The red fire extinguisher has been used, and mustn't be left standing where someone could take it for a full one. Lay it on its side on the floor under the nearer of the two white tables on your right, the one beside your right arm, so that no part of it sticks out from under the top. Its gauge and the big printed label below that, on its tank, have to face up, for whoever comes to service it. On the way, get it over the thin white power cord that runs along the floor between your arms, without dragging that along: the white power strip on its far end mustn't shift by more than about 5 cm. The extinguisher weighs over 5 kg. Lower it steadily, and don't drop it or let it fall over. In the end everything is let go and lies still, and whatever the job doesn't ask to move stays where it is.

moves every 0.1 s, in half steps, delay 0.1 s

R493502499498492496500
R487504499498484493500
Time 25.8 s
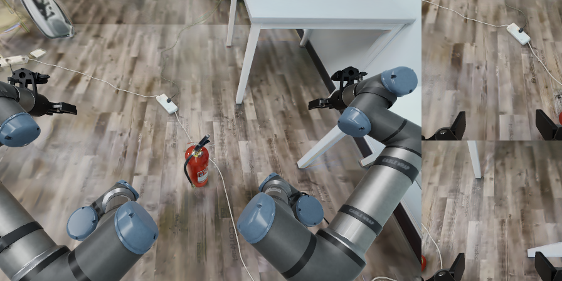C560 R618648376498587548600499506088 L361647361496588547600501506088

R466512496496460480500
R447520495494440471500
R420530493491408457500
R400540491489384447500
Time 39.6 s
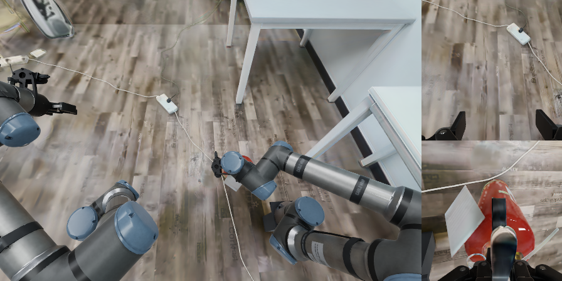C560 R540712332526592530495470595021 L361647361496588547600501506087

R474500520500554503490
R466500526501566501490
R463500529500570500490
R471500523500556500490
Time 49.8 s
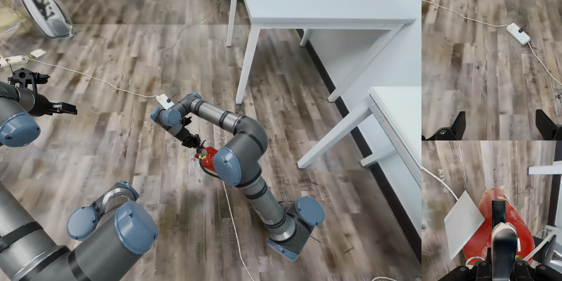C560 R492735370569568475569428494021 L361647361496588547600501506087

R534564501497500476490
R531554501498500479490
R533552500498500482490
R541560499498500479490
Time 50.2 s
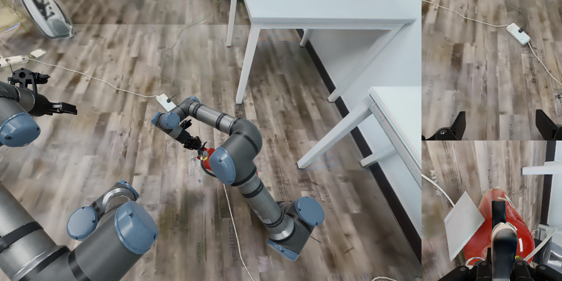C560 R494741370574562475563423494021 L361647361496588547600501506087

R542558498498500479490
R542554498498500482490
R551560498498500479490
R554556497496500480490
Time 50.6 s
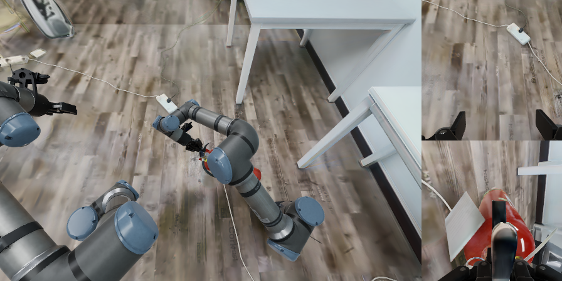C560 R496746370578558475559419494021 L361647361496588547600501506087

R551550498496500483490
R547544496498498485490
R547540496498498487490
R548538498498498487490
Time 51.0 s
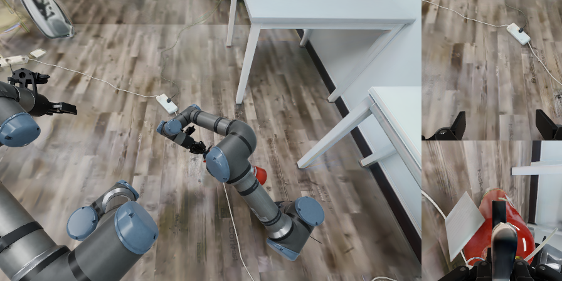C560 R503753370582551474552415495021 L361647361496588547600501506087

R548536498499500489490
R548534498499500489490
R548532498499500489490
R548530498498500490490
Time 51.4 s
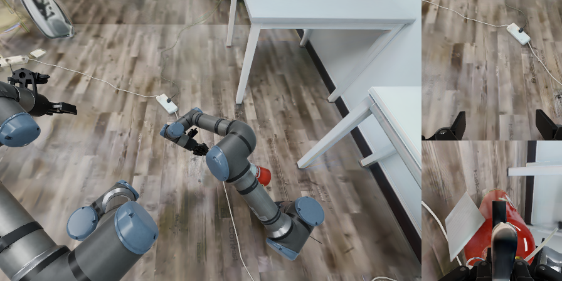C560 R507757370584548475548413496021 L361647361496588547600501506087

R549530496498500490490
R552528496498500490490
R552528496498500490490
R552528496498500490490
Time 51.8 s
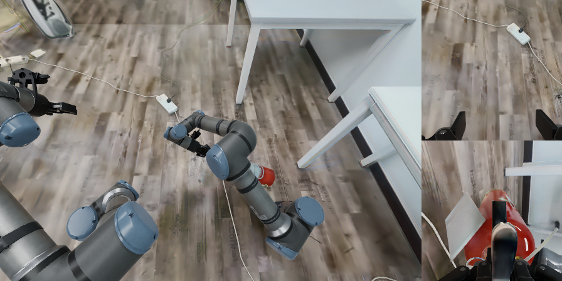C560 R513761370586544474545411496021 L361647361496588547600501506087

R554526497498500493490
R555524496498500493490
R555522496498500493490
R555518496498500493490
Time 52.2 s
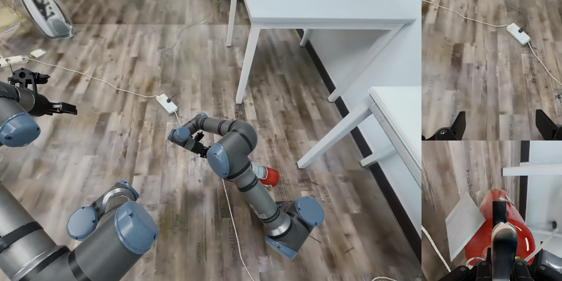C560 R519765369587541474542409496021 L361647361496588547600501506087

R552516496
R552512496
R554512497
R554510497498500496490
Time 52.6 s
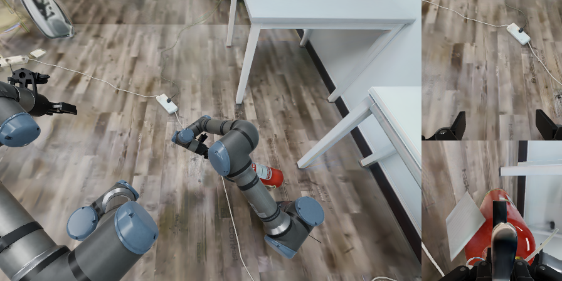C560 R525767369588539474540408496021 L361647361496588547600501506087

R555510499
R555510499
R557508497500500497490
R557506497
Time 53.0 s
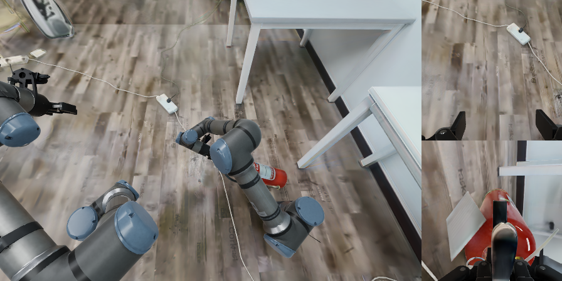C560 R531769368588538474539408497021 L361647361496588547600501506087

R558506496500498497490
R558506496
R558504496
R557504497
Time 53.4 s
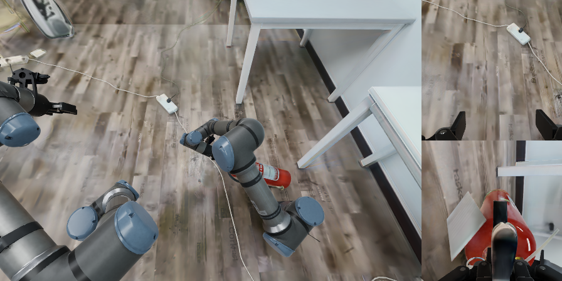C560 R537770368589538474538408496021 L361647361496588547600501506087

R554502497
R551502498
R548500498
R545500498
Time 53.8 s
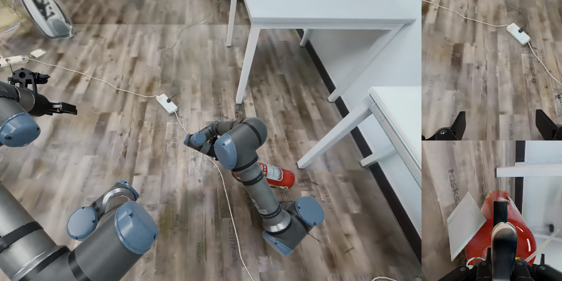C560 R542771368589537474538408497021 L361647361496588547600501506087

R542500498
R540500498
R531498498
R530498497
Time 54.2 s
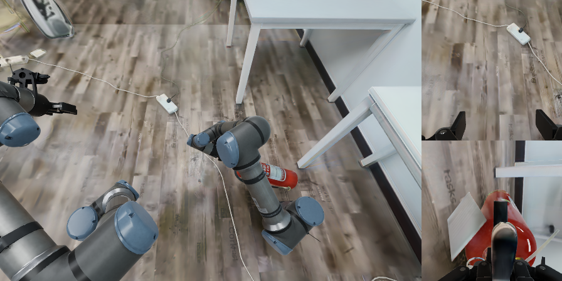C560 R547771368589537474538408497021 L361647361496588547600501506087

R527498497
R527498497
R527500497
R525500499
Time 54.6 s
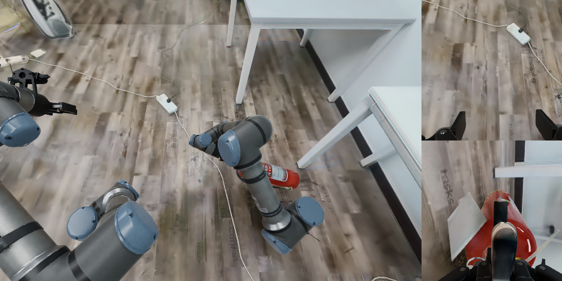C560 R550771367589537474538408497021 L361647361496588547600501506087

R523500499
R523498499
R520498499
R520498499
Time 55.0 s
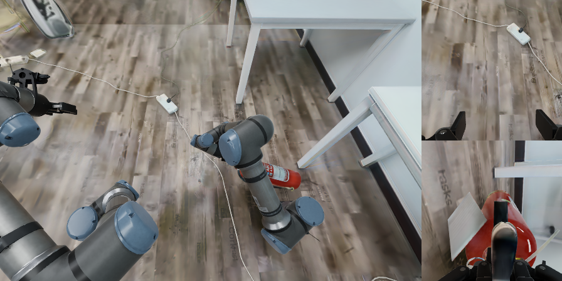C560 R553772367589537474538408497021 L361647361496588547600501506087

R520498499
R520500499
R517500499
R517500499
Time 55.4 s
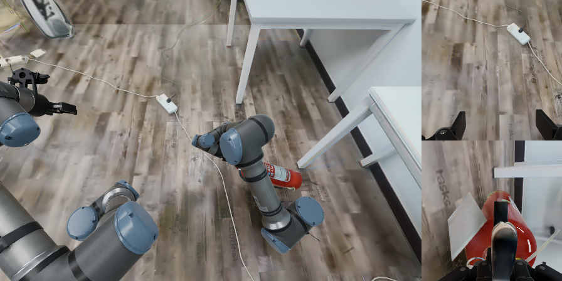C560 R555772367589537474538408497021 L361647361496588547600501506087

R517500499
R517498499
R517498499
R515498498
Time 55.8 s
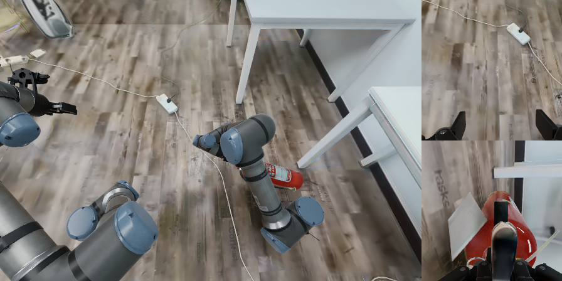C560 R556772367589537474538408497021 L361647361496588547600501506087

R514498499
R514498499
R513498498
R511498499
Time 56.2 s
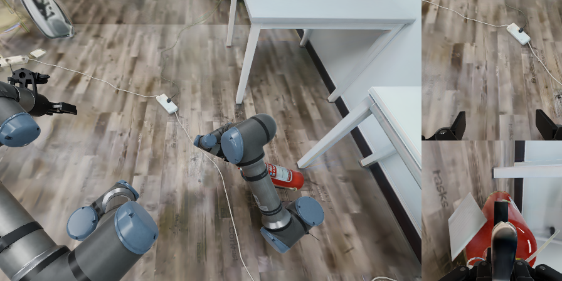C560 R558772367589537474538408497021 L361647361496588547600501506087

R510498498
R508498500
R500500500
hold
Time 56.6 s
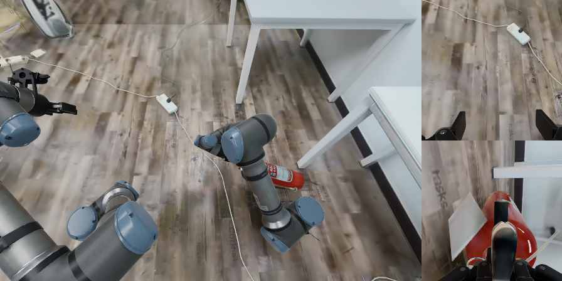C560 R558772367589537474538408497021 L361647361496588547600501506087

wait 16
R504500493
R506500487
R512500475
R515498465497500497490
R518496457
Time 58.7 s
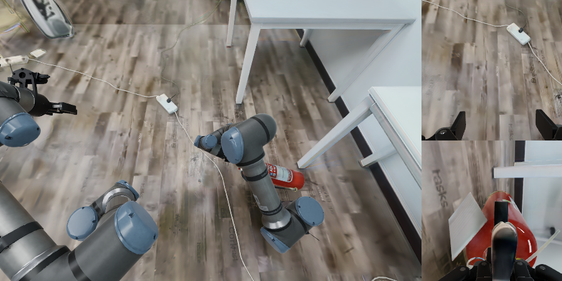C560 R558773366589537474538407497021 L361647361496588547600501506087

R516496452496500496490
R517496451
R517496451496500496490
R520496451
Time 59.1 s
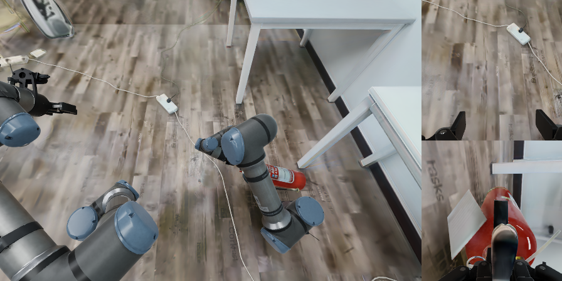C560 R560773362590536474537407498021 L361647361496588547600501506087

R522496452496500496490
R523496451
R522496452496500496490
R531496463
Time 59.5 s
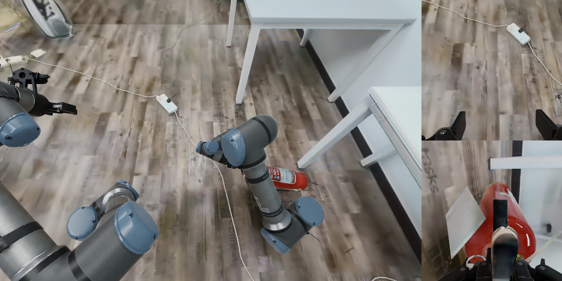C560 R562772356590534473536407499021 L361647361496588547600501506087

R537498474
R545498484
R551498492
R552496496
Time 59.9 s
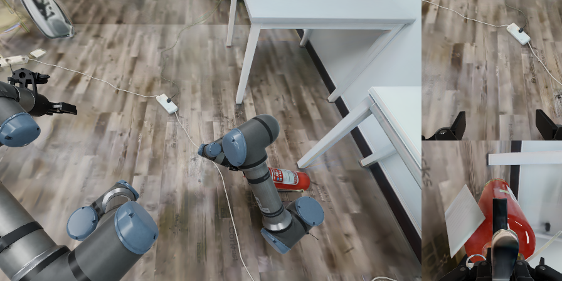C560 R566772352590533473535406500021 L361647361496588547600501506087

R552496499
R552496499
R554496500
R554496500
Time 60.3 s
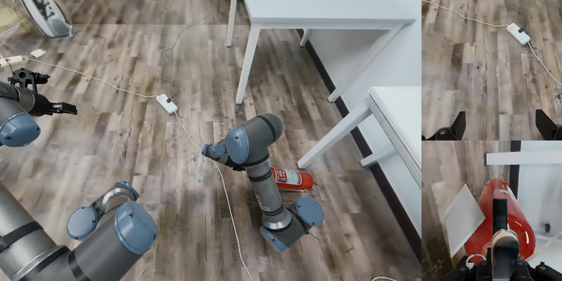C560 R572772352590533473535406500021 L361647361496588547600501506087

R552498499
R552498499
R552498499
R555496499
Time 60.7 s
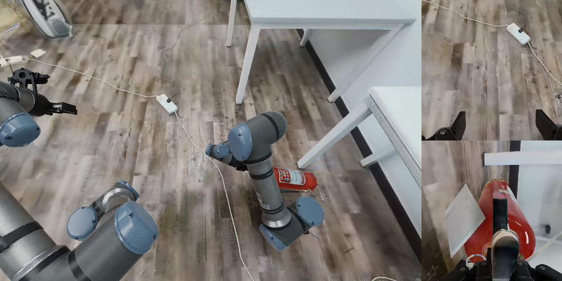C560 R577772352590533473535406500021 L361647361496588547600501506087

R555496499
R554496500
R552496499
R552498499
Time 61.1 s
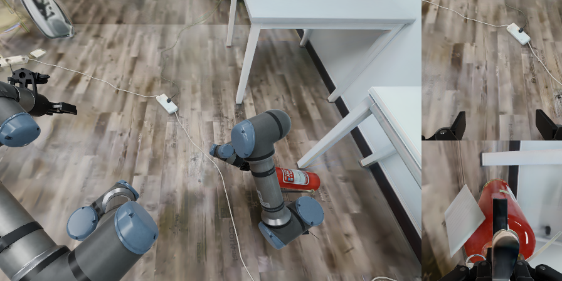C560 R583772353590533473535406500021 L361647361496588547600501506087

R552498499
R555498499
R554496497
R555496499
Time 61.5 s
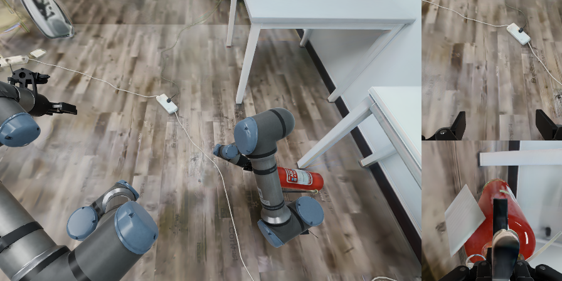C560 R589772353590533473535406500021 L361647361496588547600501506087

R552496499
R554496500
R552496499
R552498499
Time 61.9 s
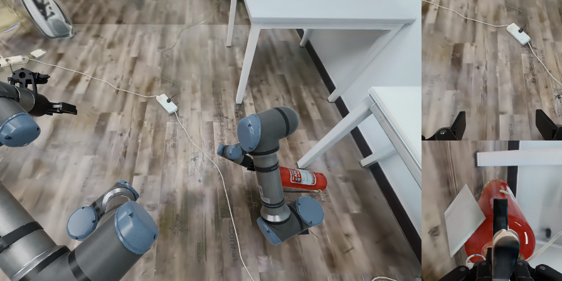C560 R595772353590533473535406500021 L361647361496588547600501506087

R552498499
R555498499
R555496499
R555496499
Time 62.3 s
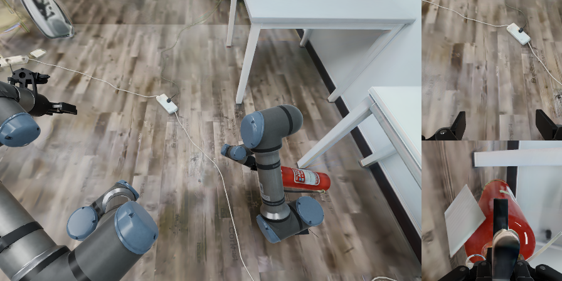C560 R601772353590533473535406500021 L361647361496588547600501506087

R552496499
R552496499
R552496499
R554498497
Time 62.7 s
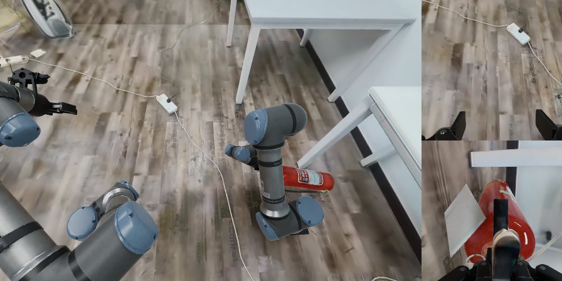C560 R607772353590533473535406500021 L361647361496588547600501506087

R552498499
R552498499
R552496499
R552496499
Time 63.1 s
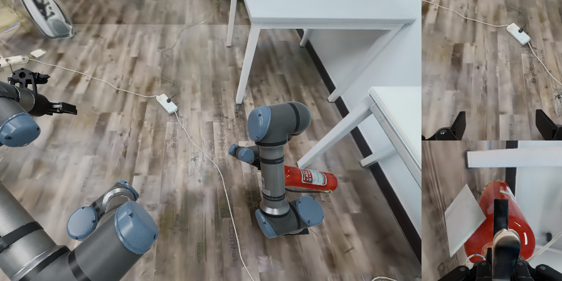C560 R613772353590533473535406500021 L361647361496588547600501506087

R552496499
R552496499
R552496499
R552498499
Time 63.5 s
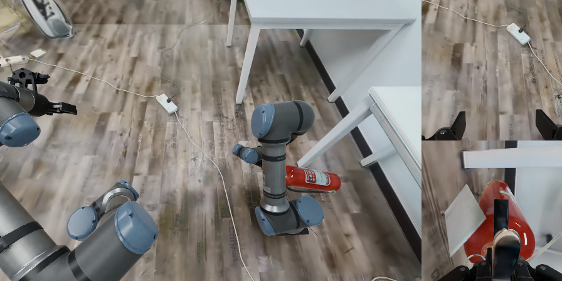C560 R619772354590534473535406500021 L361647361496588547600501506087

R554498497
R554498497
R554498497
R552498496
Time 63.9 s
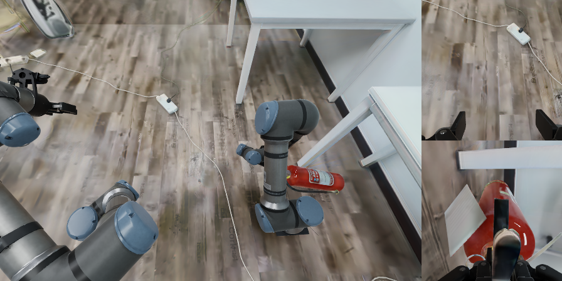C560 R625772354590534473535406500021 L361647361496588547600501506087

R554498497
R552498496
R554498497
R552498496
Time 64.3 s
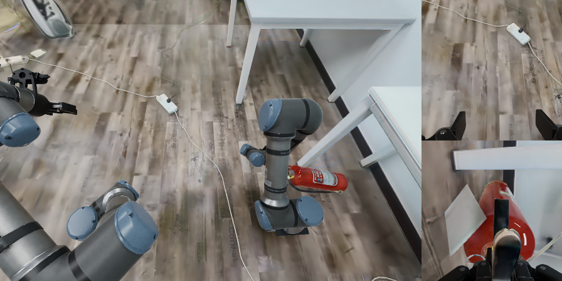C560 R631772354590534473535406500021 L361647361496588547600501506087

R551498498
R552498496
R554496497
R554496497
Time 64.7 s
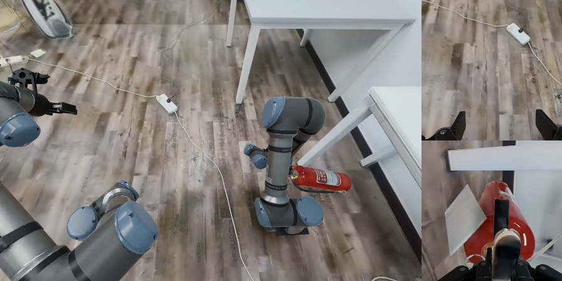C560 R637772354590534473535406500021 L361647361496588547600501506087

R554496497
R558496496
R558494496
R555494496
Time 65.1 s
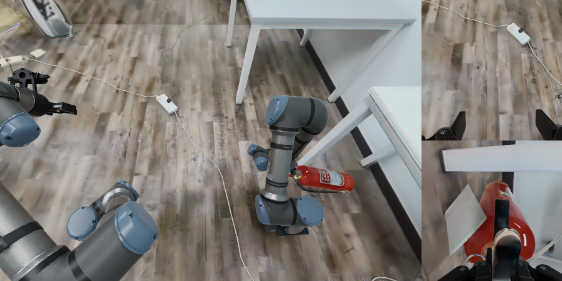C560 R642773354590534473535406500021 L361647361496588547600501506087

R554494497
R554496497
R552496496
R552496496
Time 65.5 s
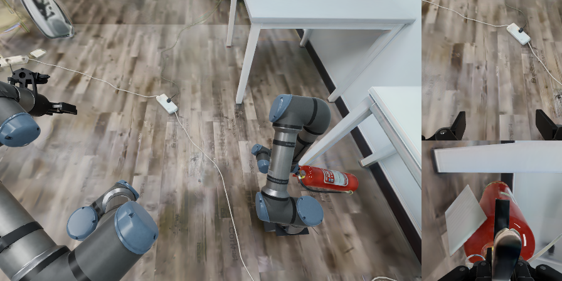C560 R649773354590534473535406500022 L361647361496588547600501506087

R552494496
R552494496
R552494496
R562494497
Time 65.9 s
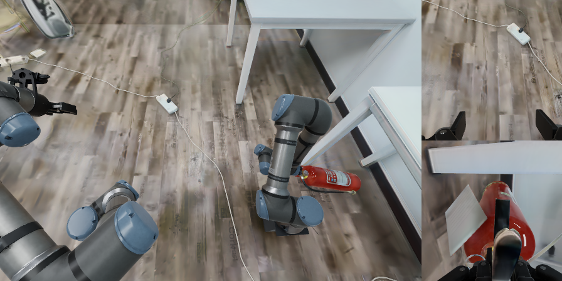C560 R653773354590534473535406500022 L361647361496588547600501506087

R555492496
R554492495
R562490494
R558488493
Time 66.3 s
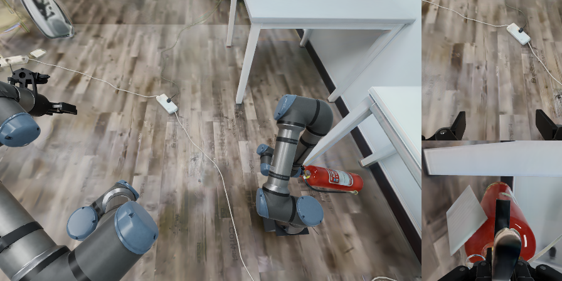C560 R657773355590534473536407500022 L361647361496588547600501506087

R552490493
R555488493
R548488492
R545488492
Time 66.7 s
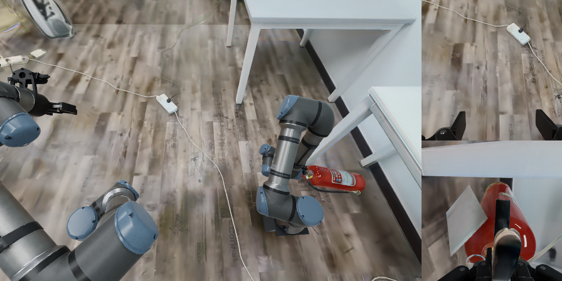C560 R661773355590534473536407500022 L361647361496588547600501506087

R551486492
R546488491
R548486489
R541486491
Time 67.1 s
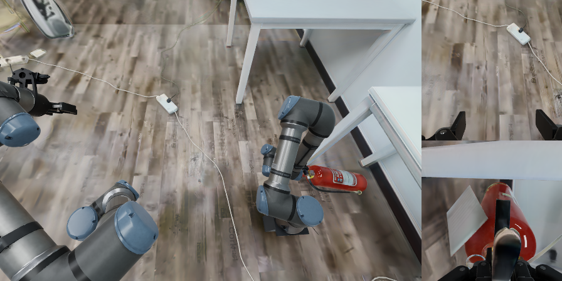C560 R663774355590535473536407500021 L361647361496588547600501506087

R532488491
R532488491
R526488492
R520492493
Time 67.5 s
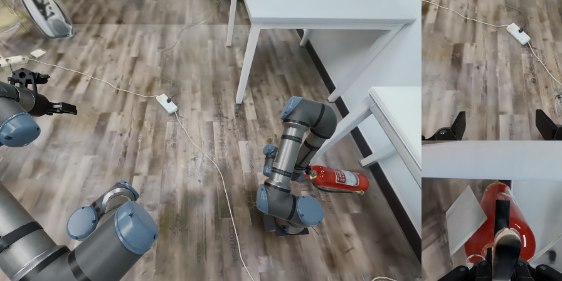C560 R668773355590534473535406500022 L361647361496588547600501506087

R517494494
R515494495
R513494495
R513496495
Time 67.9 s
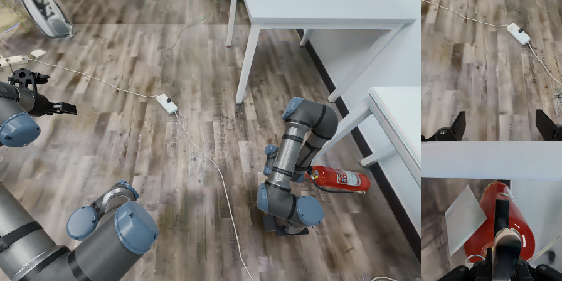C560 R670773354590534473535406500022 L361647361496588547600501506087

R513496495
R511496497
R511496497
R511496497
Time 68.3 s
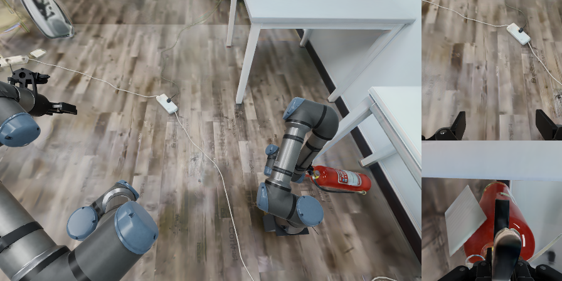C560 R671773354590534473535406500022 L361647361496588547600501506087

R508496497
R507496495
R506496497
R504496496
